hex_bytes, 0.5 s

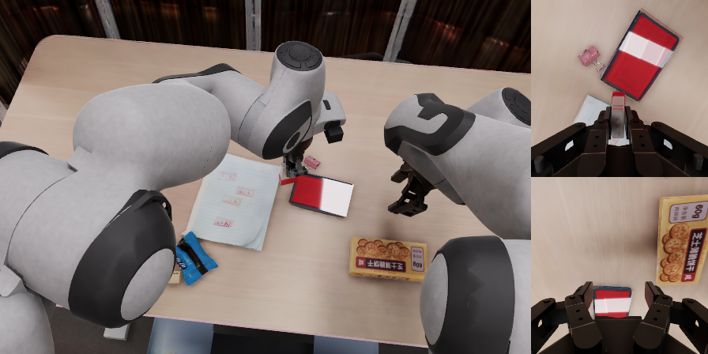R 258 889 458, -31 95 7, -20 0 -98, 59. L 50 896 522, 0 100 0, 26 0 -97, 15. Camera 995, 0 87 48, 100 0 0

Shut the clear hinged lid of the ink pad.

B428436707D67E678D000A50933836800800800FFB
